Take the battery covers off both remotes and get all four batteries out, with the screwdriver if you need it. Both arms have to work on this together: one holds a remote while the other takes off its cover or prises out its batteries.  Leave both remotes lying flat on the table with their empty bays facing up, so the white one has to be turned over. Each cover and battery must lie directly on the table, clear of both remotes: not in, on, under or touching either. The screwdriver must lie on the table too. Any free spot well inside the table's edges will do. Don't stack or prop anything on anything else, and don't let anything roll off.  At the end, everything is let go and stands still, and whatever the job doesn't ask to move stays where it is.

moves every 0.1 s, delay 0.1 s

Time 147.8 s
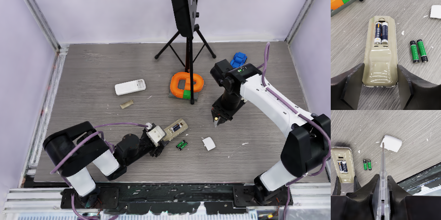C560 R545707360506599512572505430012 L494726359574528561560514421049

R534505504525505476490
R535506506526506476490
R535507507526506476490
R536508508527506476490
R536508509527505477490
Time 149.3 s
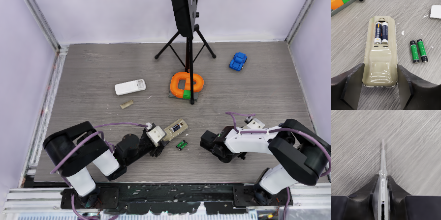C560 R574732352565550557568493427012 L494726359574528561560514421049

R501501512510500498490
R500495510509500499490
R500493509508499500490
R501493508507499499490
R502493507507499498490
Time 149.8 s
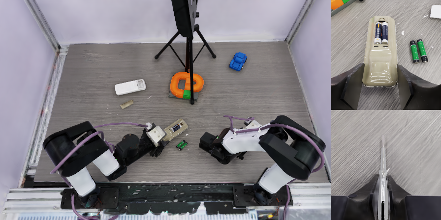C560 R574735353565548558568496427012 L494726359574528561560514421049

R502492506506499498520
R503493505505499498520
R502494503503499498518
R502496502
R501497501
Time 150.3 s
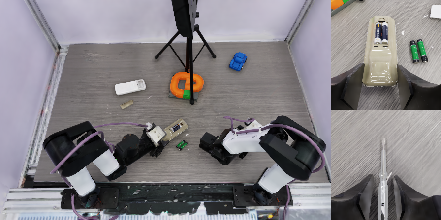C560 R575733355565544561569499427031 L494726359574528561560514421049

hold
hold
R495481500497500502500
R489461501495500505500
R474460504491500511500
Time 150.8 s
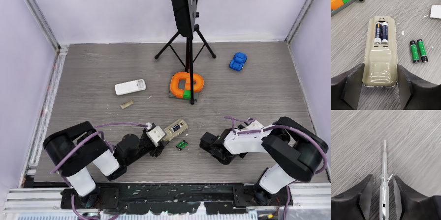C560 R574729356564544562569502428031 L494726359574528561560514421049

R463471505485500516500
R474493497483499510500
R473504494479498511500
R468506494477498514500
R456503500477499520500
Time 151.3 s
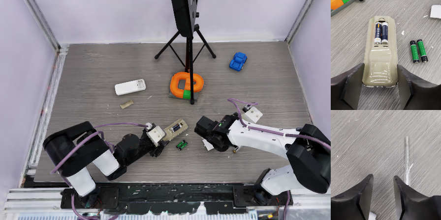C560 R562720359555560558569507428031 L494726359574528561560514421049

R449501503477498523500
R448503501476498523500
R447503499476497524500
R445502499476497524500
R444501499476497525500
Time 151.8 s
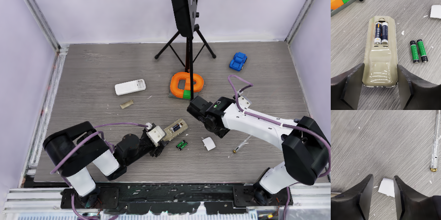C560 R545718364535582545567511427031 L494726359574528561560514421049

R444500499477497526500
R443499499477496526500
R443497498477496527500
R442495499478496527500
R455497497482497521500
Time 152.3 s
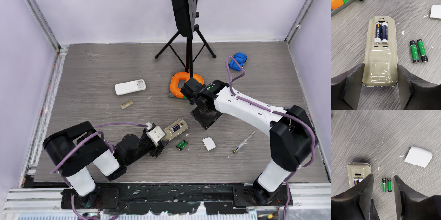C560 R527716367511596527565514425031 L494726359574528561560514421049

R458497496483497520500
R462497496485497518500
R462495498485497518500
R467495499488498516500
R473501498490498513500
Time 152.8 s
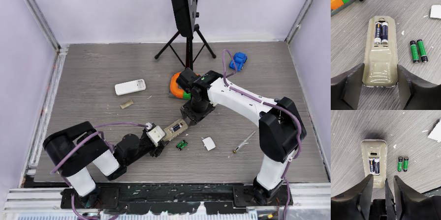C560 R516716367494599514564514424031 L494726359574528561560514421049

R479505497491498511500
R481507499493498510500
R482508500494499509500
R482508501495499509500
R483510501495499509500
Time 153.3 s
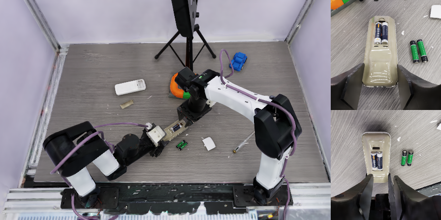C560 R513718367490599509563513424031 L494726359574528561560514421049

R484512501494499508500
R486511500494499508500
R488509499495499507500
R489506499496499506500
R490504498496499506500
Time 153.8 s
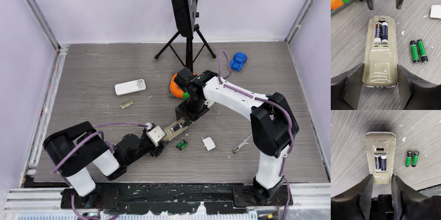C560 R512720367488599508563514423031 L494726359574528561560514421049

R490504498496499506500
R490504498496499506500
R492504498496499505500
R494503498497499503500
R497501498498499502500
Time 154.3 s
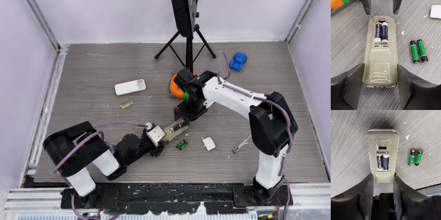C560 R509721367484599505563514423031 L494726359574528561560514421049

R498499499
hold
hold
hold
hold
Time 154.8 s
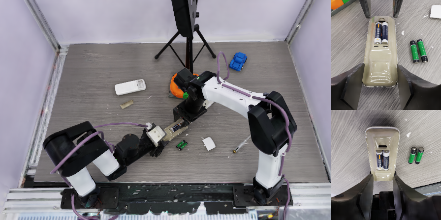C560 R509721367482598503563514424031 L494726359574528561560514421049

R500507502498500502500
R499513502496499505500
R498517503495499507500
R497518501495499507500
R495512500497499506500
R494508500499498505500
R494507500499499503500
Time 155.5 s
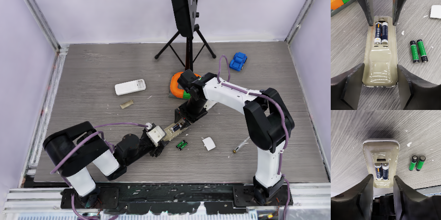C560 R509727367476597498562514423031 L494726359574528561560514421049

R495509500
R497511499
R497510499
R498507498
R498504499
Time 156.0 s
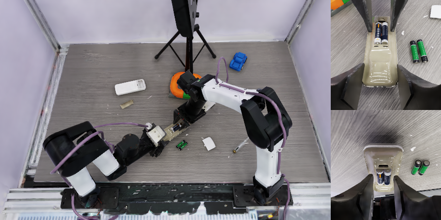C560 R508729368475597498562514423031 L494726359574528561560514421049

R498503498
R498502498
R499502498
R499502498
R499502498
R499502498
R499502498
R499501498
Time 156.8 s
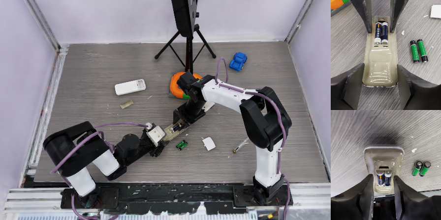C560 R508730368475597498562514423031 L494726359574528561560514421049

hold
hold
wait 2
R501500500500500500477
R501500500500500500477
R501500500500500500484
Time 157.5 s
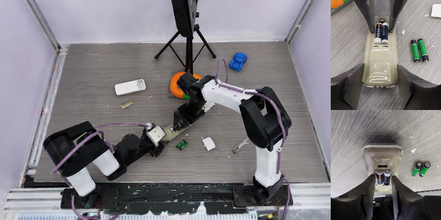C560 R507730368474597497562515423018 L494726359573529562560514422049

R501500500500500500491 L501498500
R501500500500500500491 L501498500
R501500499500500500491 L501498500
R502493499 L501498500
R503486499 L501498500
R505480499 L501498500
R505473499 L501498500
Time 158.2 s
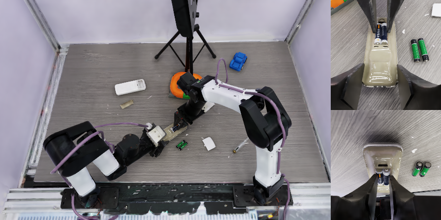C560 R508730368474597497562514423018 L494726359573529561560514421049

R504473500 L501498501
R503474501 L500498501
R501477502503499501490
R500478504503499502490 L499501501
R500479504503499502490
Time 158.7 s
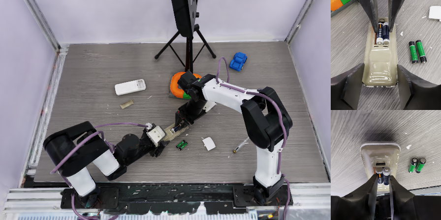C560 R509729367476597495562512423018 L494725359575527561560514421049

R500479504503499502490
R499481505504500502490 L499501501
R499486505503500502490 L499502500
R499493504 L499502500
R500500502 L499502500
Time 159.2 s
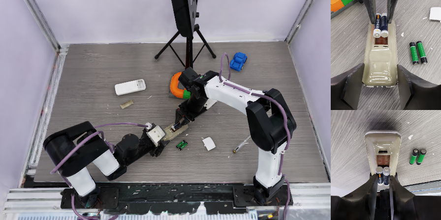C560 R509723367474597498562515423018 L494725359574527561560514421049

R500503501 L499502500
R499504500 L499502499
R499503500 L499502500
R499503500 L499502500
R499503500 L499502500
R499503500 L500502499
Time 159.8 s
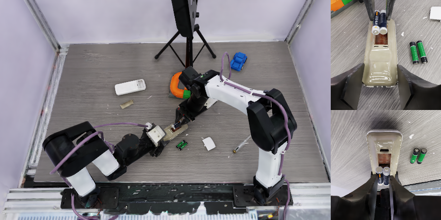C560 R509723368474597498562515423018 L494725359574527561560514421049

R499503500
R500503500
R500503500
R500503500
R500503499
R500503499
R500503499
R500502499
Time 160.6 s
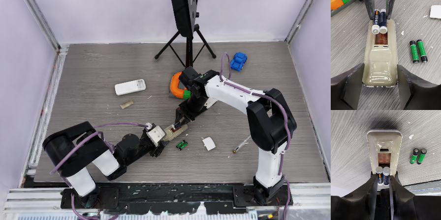C560 R509723367474597497562515423018 L494726359574528561560514421049

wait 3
R514501507500500496490
R528501514500499492490
R537500519500499489490
R545500522500498487490 L495494502498505498490
R547501520499497485490 L490489503497511496490
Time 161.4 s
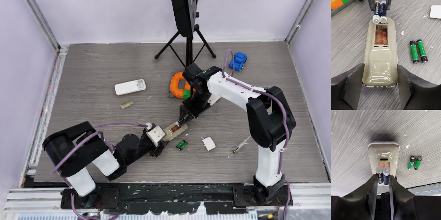C560 R516723373480598498562511422018 L494726359574528561560514421049

R546502516498496485490 L488485504496514495490
R536517510498496487490 L486491500495520495490
R526531503498497490490 L488503492493527496490
R515536498498497493490 L489521489492529497490
R510537497499498496490 L492530488492529496490
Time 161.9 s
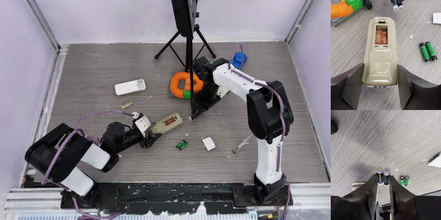C560 R527729378492600495564501424018 L485722365583524551551505414049

R507525500501498498490 L502533485495525496490
R505513502 L507524486501519495490
R504505504 L509510487504514496490
R505504502 L507504488503510497490
R506504500 L504503489500507499490
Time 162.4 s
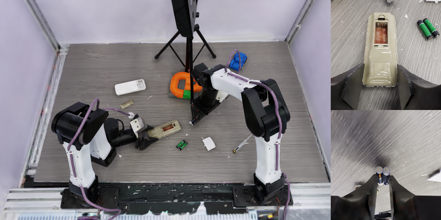C560 R527734378492600495565502424018 L484731364591523535536500407049

R506504499 L503503491499505500490
R506503499500500498516 L502503492499504500490
R504501500500500498516 L502503493499504500490
R502499500500500499514 L501503493499503500490
L501503495
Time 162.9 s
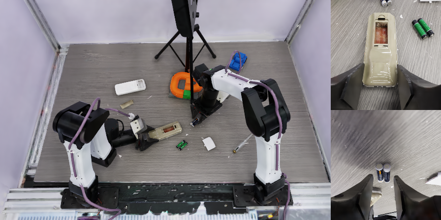C560 R528736378494600496566501425033 L485731363592522533533500406049

L500503496
L500503497
L499503497
R500484499 L499503498498500501528
R501469499 L499503498498500501528
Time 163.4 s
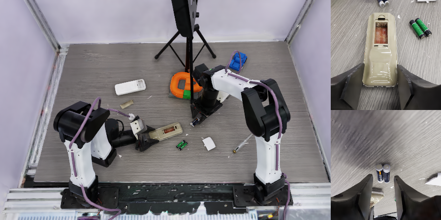C560 R529736378494600495566500425033 L485731363592521532532500405050

R500465500 L499503498498500501525
R506455503 L499503498
R513450501 L499502498
R515455500
R521454499502500501507
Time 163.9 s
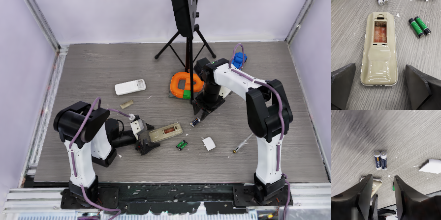C560 R532725378495600494565499424033 L485732362592523531532499405075

R525456498502499501507
R523463497501499501505
R515471498
R505479498
R499486498 L498484500
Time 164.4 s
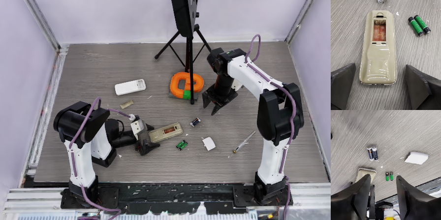C560 R539717378495600494564498424039 L485733362592523531532499405075

R497487500 L497471500
R496487501503499501500 L496463500
R496487501503499501500 L496475500
R497488501503499501500 L491493495494500502500
R498491501 L488503494492500503500
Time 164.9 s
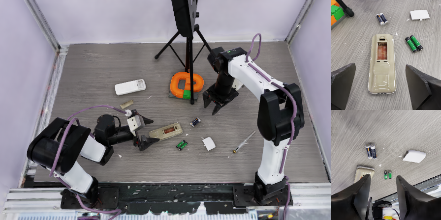C560 R539715378495600494565499424039 L485719361593519531531504405075

R498494500 L486498496494500502500
L487492497497500501500
L489495496497501501500
R499502499 L491498496496501501500
L492499497496500501500
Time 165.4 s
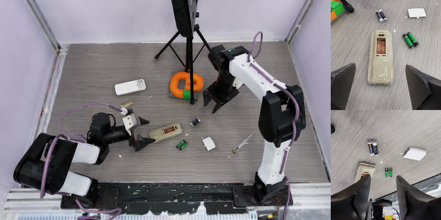C560 R539713378494600496565501424039 L481716360593521531532501405075

L492497498
R500502500 L492495500
L493496501
L495498502
L498499502
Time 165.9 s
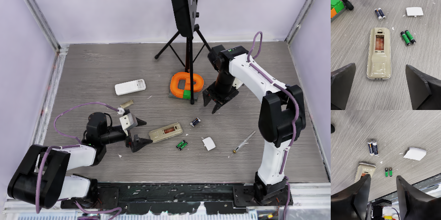C560 R539713378494600496565501424039 L479715359592522531532499405075

L498498503
L498497505
L499496505
L499496505
L500496504
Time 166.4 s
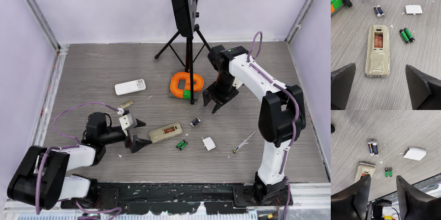C560 R539713378494600496565501424039 L478716358592523531532498405075

L500496505
L501496504
L501497503
hold
hold
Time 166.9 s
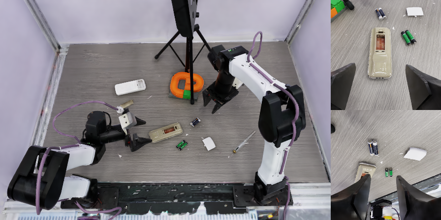C560 R539713378494600496565501424039 L478715359592522531532499405075

hold
hold
hold
hold
hold
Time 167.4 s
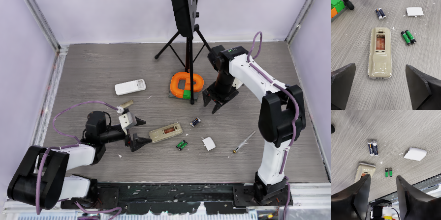C560 R539713378494600496565501424039 L478715359592522531532499405075

hold
hold
hold
hold
hold
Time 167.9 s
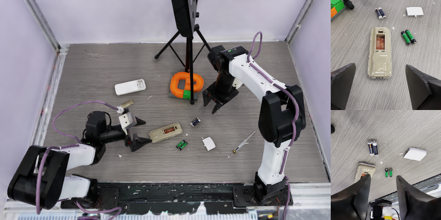C560 R539713378494600496565501424039 L478715359592522531532499405075

hold
hold
hold
hold
hold
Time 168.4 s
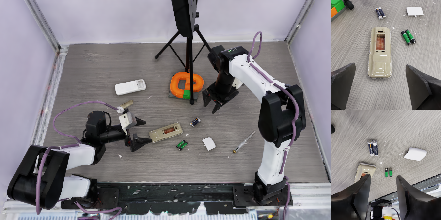C560 R539713378494600496565501424039 L478715359592522531532499405075

done
